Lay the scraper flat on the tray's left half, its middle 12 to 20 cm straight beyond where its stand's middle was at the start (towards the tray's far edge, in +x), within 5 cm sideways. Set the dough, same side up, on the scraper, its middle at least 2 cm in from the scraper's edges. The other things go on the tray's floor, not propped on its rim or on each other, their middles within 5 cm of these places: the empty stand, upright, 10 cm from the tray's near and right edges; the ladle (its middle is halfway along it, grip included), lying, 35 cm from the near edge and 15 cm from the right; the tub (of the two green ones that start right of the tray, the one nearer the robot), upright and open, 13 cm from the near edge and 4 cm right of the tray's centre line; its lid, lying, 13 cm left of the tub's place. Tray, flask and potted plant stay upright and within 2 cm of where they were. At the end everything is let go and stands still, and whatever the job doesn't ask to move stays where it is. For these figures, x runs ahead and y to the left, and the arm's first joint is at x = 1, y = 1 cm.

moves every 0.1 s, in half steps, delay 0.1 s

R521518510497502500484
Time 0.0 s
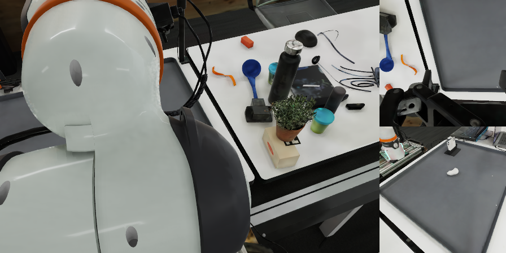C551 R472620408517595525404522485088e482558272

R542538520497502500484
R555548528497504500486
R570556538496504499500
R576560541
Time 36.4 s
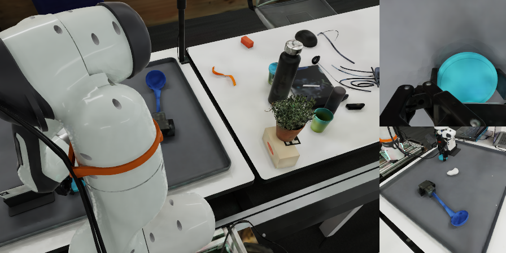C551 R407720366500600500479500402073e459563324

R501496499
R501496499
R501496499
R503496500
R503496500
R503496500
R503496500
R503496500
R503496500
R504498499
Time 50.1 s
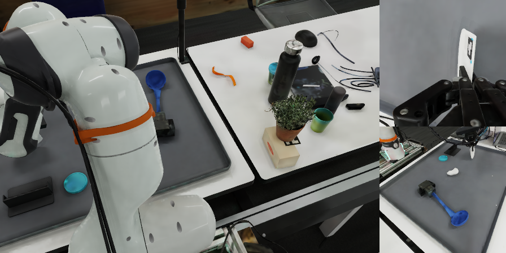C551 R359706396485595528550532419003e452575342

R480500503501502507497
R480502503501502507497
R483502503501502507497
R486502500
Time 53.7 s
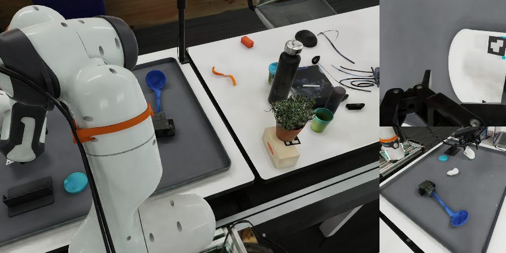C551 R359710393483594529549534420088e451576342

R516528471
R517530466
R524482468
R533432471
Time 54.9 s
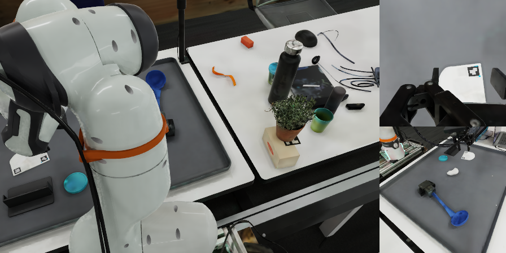C551 R383700397490597522527524407069e462565331

R583492534479524493500
R582490535479526493500
R580490536479526493500
R574488536479524495500
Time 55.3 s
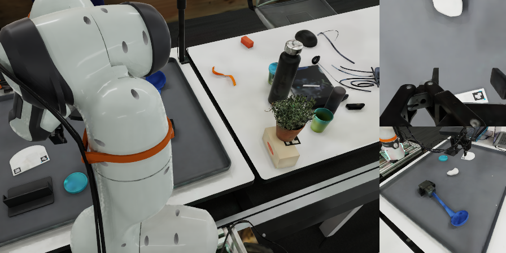C551 R397700403495599515513516402069e466564330

R572488539477524497500
R563488536477522497500
R553490532480520497500
R542492526482516498500
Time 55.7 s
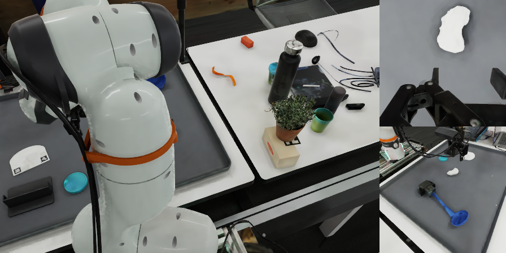C551 R409698410499600509499509400069e469564330

R525496517483510500500
R514508512486506500500
R506518509487502501500
R500524506487500501500
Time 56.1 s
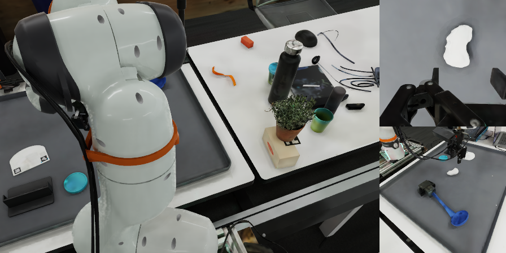C551 R414698412501600506494506400069e470564331

R499528504489500503500
R496528507489500503500
R497526508490500501500
R497526511490500501500
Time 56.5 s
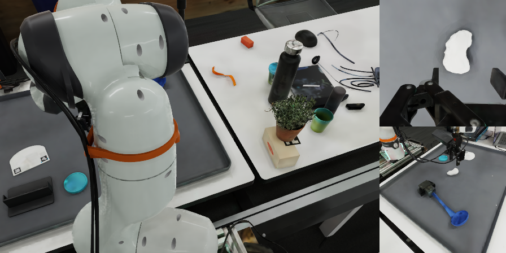C551 R416700412501600503492503400069e471565333

R494522511493500501500
R491518511493498501500
R490514510493498501500
R487510510494498500500
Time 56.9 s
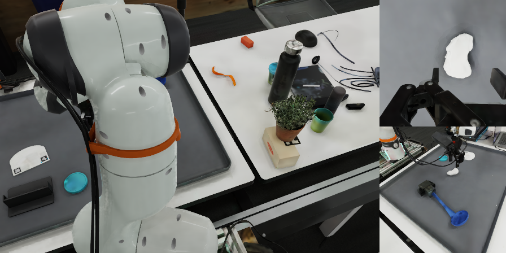C551 R417702412500600502491502400069e471566335

R489510508494498500500
R487510507494498500500
R490510504494498500500
R491508503
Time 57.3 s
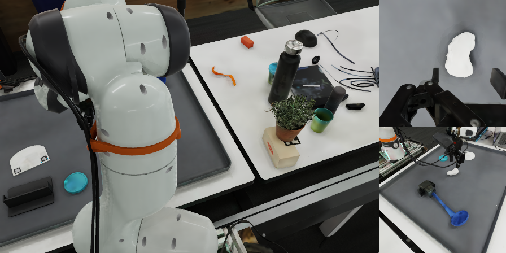C551 R416703413500600501491501400070e471567336

R496504501
hold
hold
R501496499
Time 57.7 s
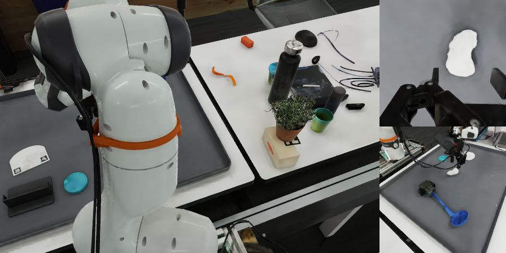C551 R415704414500600499491499400070e471568338

R501496496
R501496496
R503496497
R503496497
R503496497
R503496497
R503496497
R503496497
R503498497
R501500496
R501500496
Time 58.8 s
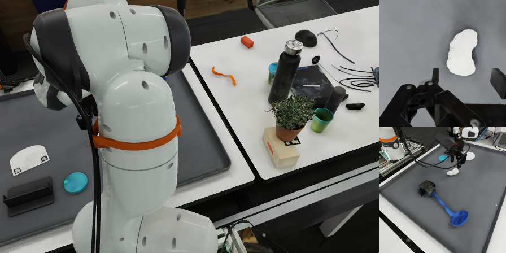C551 R415703414500600500492500400070e471568338

R501500496
hold
hold
hold
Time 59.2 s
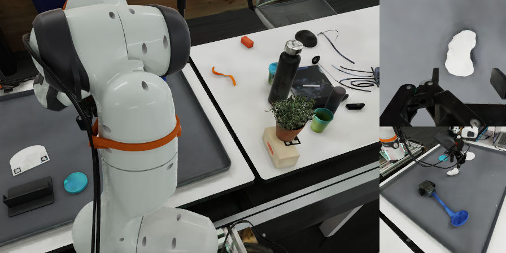C551 R415703413501600500492500400070e472568338

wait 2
R507530502500510503500
R513560504500518503500
R513566504500520503500
R504576510501516501500
R494580514503510503500
R486570517503506503500
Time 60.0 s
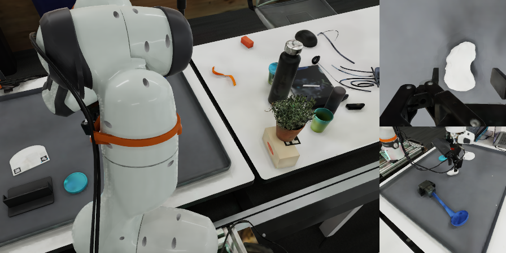C551 R419711412501600498486499401070e472570341

R483562517503506503500
R483542517503506503460
R486528517504504501460
R487518518504504501460
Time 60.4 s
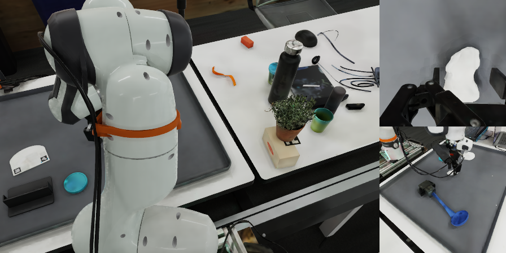C551 R419717412501600498485498401058e472573345

R490512515504504501460
R490512513504504501460
R491512511504504501460
R491512508504504501460
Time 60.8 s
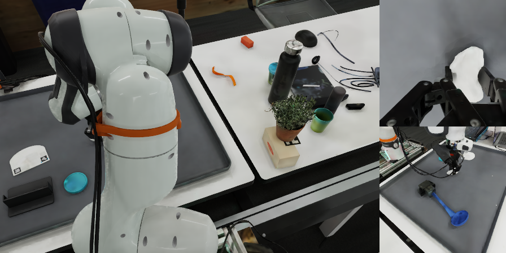C551 R419716412501600498485498401040e472573345

R493512507504504501460
R493470507504504501460
R493428507504504501490
R494428506504504501490
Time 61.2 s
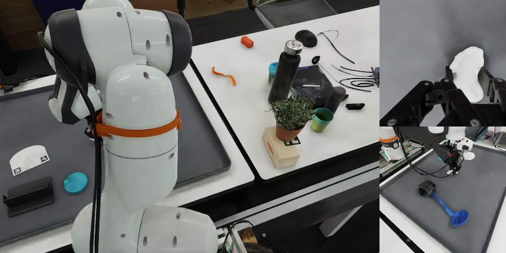C551 R418715413500600499485499401039e472572343

R499442501
R504470496
R504492493
R502502493
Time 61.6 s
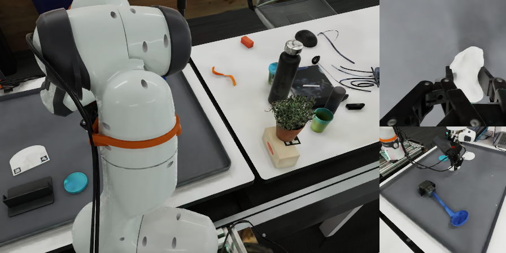C551 R418707413501600501484501401039e472569339

R501504496
hold
hold
hold
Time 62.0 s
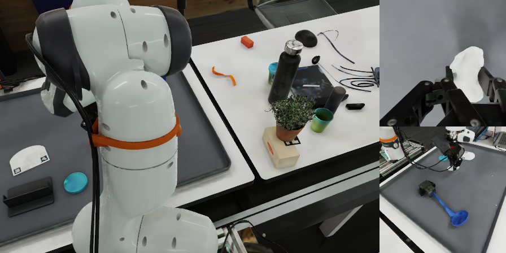C551 R418707413500600500484500401039e472568339

R496500501
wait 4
R470500493500494500490
R442500481500486500490
R428500475500482500490
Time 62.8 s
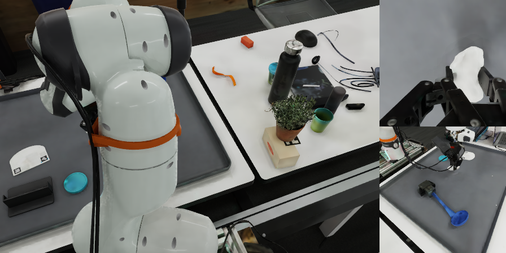C551 R416707412500600500486500401039e471568338

R416500471500478500490
R411502472499474499490
R414504475500474497490
R411506478500474497490
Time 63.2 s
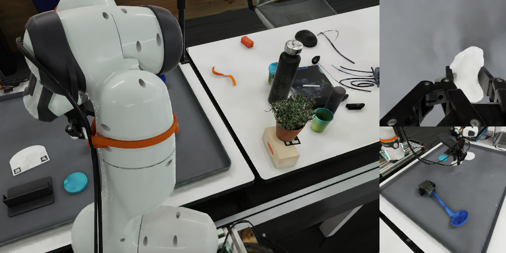C551 R403706405499600499497499400039e468569339

R410508479501474499490
R410508479501474499490
R410508479501474499490
R408508478501472499490
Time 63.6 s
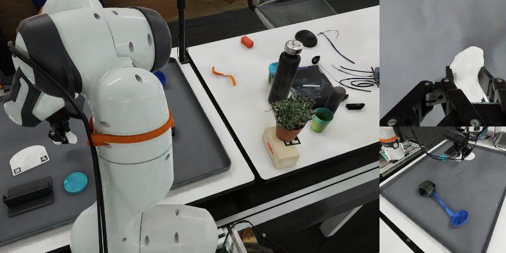C551 R390706400499600499509499400039e464571340

R410508479501474499490
R407508479501472499490
R407510479501472496490
R408510480501474496490
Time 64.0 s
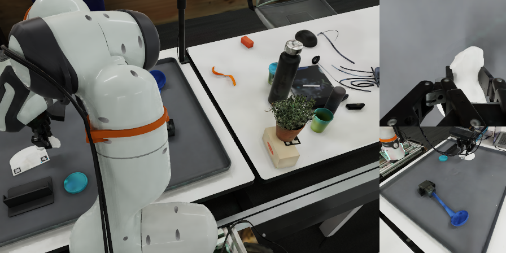C551 R377705395499600499522499403039e459573342

R414522483501476499490
R424532488501478499490
R436538492501480499490
R449540496501484499490
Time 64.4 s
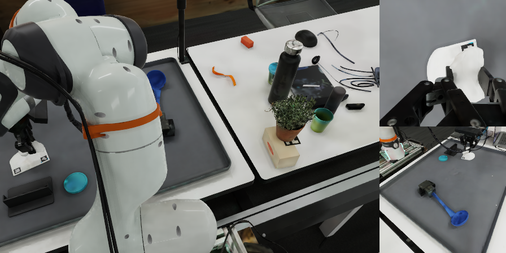C551 R366707390499600499533499405039e455577345

R458536502503486497490
R472528508503490497490
R483528511503494497490
R490528513504496496490
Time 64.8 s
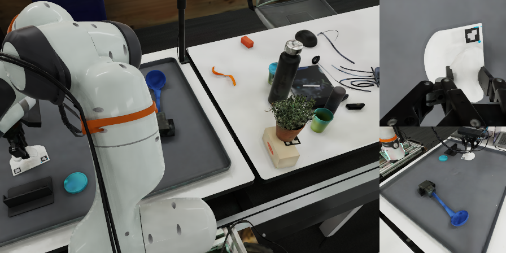C551 R361710388498600498537498407039e452580347

R494532514504498496490
R493534513506498497490
R491534511506498497490
R490534513506498497490
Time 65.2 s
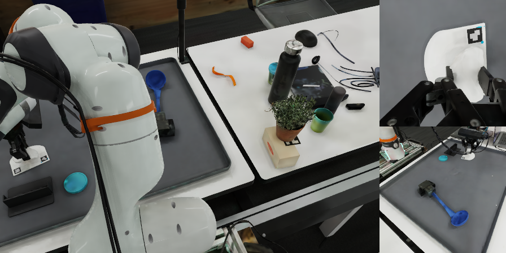C551 R361712389499600497538498407038e451582349

R489528511
R489522511
R490518513506500500490
R490516513506500500490
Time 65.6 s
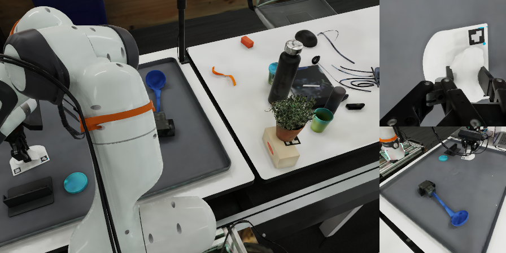C551 R361714388500600497538497408038e450583349

R491514514506500500490
R490514510
R491510506
R493506504
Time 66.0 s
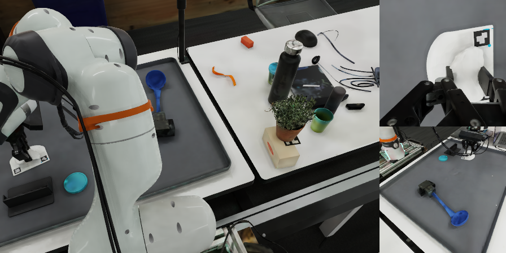C551 R360716390501600499539499408038e449584350

R496502501
R496502501
hold
R499500499501500501523
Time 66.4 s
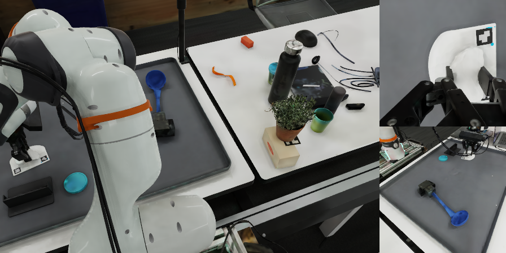C551 R360716390500600499538499408038e449584350

R500500500500500500523
R501500499500500500523
R503498497500500500518
R506454492500500500509
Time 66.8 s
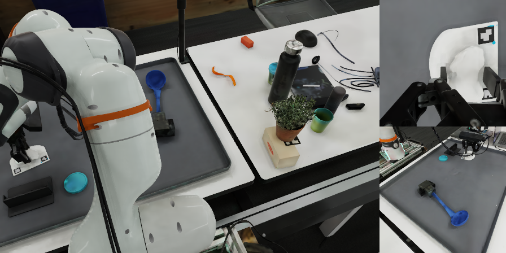C551 R359716390499600500538500408061e449584349

R509408486
R520396461
R538398433
R558418413499498493500
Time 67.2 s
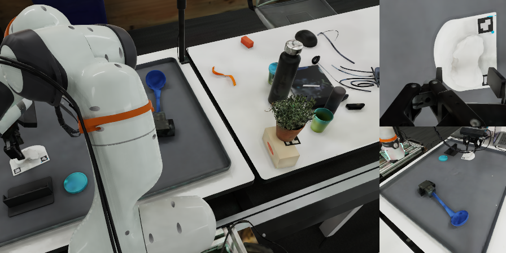C551 R357706389496600501537502407062e451580346

R571442398497498491500
R576458392497498491500
R576466392499498493500
R575470396
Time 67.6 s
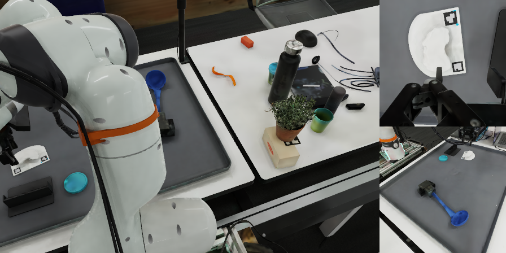C551 R361700376498600500538501407062e454571336

R571474406
R566476419
R562480434
R554482450
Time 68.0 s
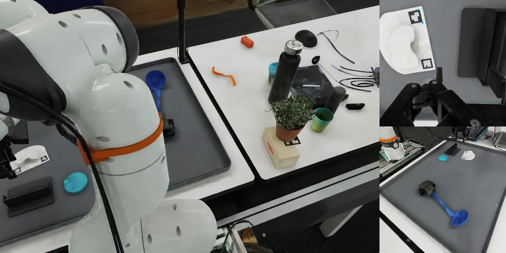C551 R366697363498600500537500407062e457565327

R549494461
R543502469
R539510474
R534512475
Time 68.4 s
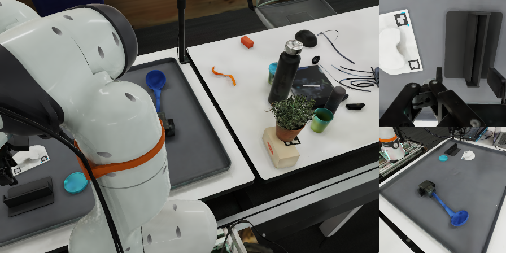C551 R369697359499600501537501407062e457562321

R531512475
R529510475
R529510475
R526506481
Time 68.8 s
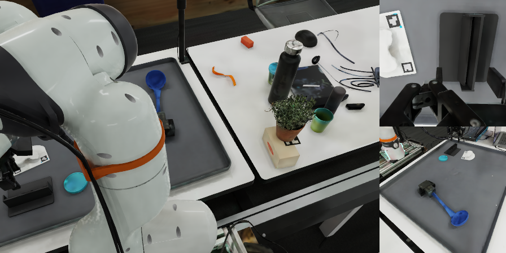C551 R370699357499600500538501407062e457562321

R524502485
R523498489
R521496490
R521496490
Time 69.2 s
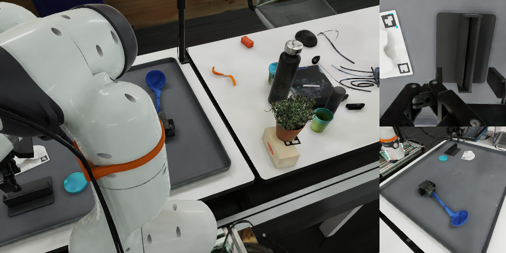C551 R371700356498600500538501408062e458562321

R521496490
R520496492
R516496496
R510498499
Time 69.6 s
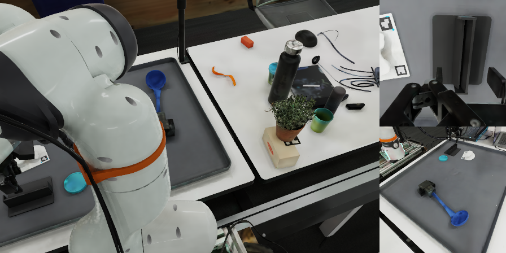C551 R373699355499600500537501407062e458561319

R504500501
hold
hold
R496502499
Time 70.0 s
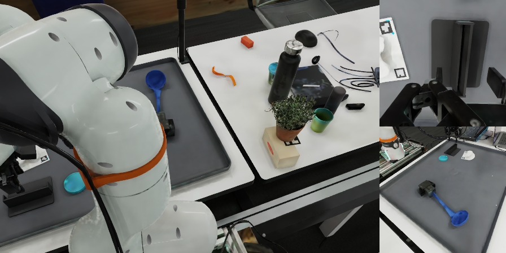C551 R374699355500600501538501408062e458561317

R496502499
R496502499
R496502499
R496502499
R496502499
R496502499
R496502499
R496502499
R494500500
R496500501
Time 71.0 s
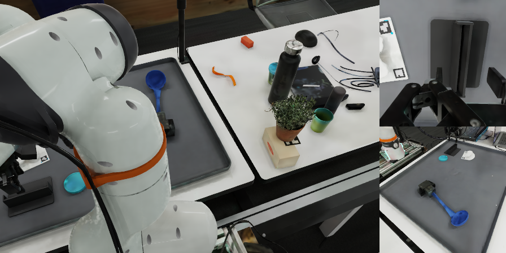C551 R374699355500600500538500408062e458561318

R496498501
hold
hold
hold
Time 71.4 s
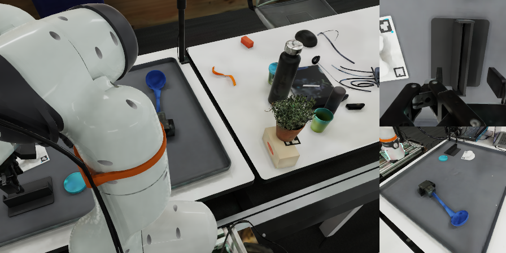C551 R373699355499600500538500408062e458562319

hold
R499530499
R497560497500502500500
R496572499
R497584497499506499500
R496584499499508499500
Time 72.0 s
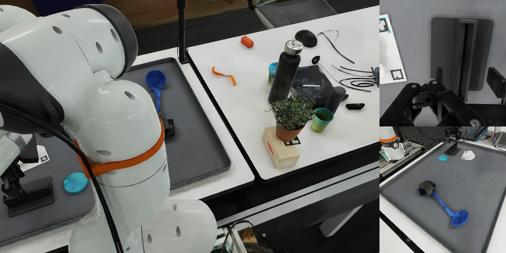C551 R373706354499600500539500408062e456564325

R493570501500506500500
R491556503
R493536504
R494520506
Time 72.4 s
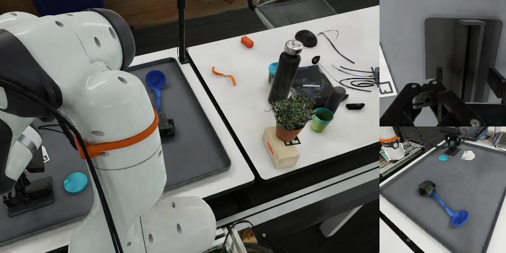C551 R373715354499600498538499407062e454568332

R497508506504504499460
R498502507504504499460
R503500506506504497460
R506502506506504497460
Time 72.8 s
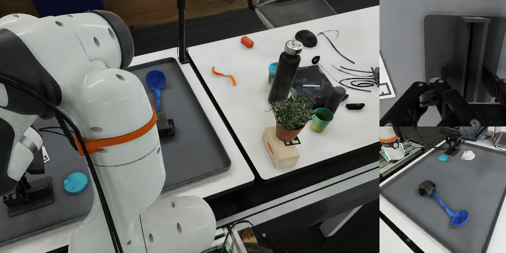C551 R372716354499600498537498407041e453570334

R507502504504502499460
R507500504504502499468
R508500506504502499471
R510500504504502499471
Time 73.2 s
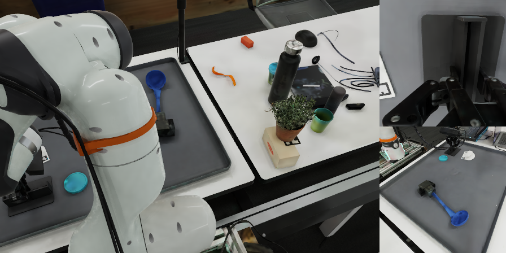C551 R372716353499600498537499407028e453570333

R510476504504502499471
R510454504
R510422504
R514396503
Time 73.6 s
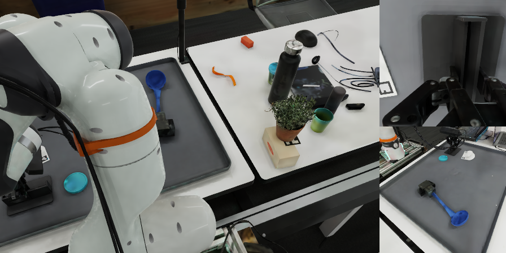C551 R371713354498600498535499406028e454568331

R521412502504498496490
R528440500504496493490
R533470496504496493490
R533490493502498493490
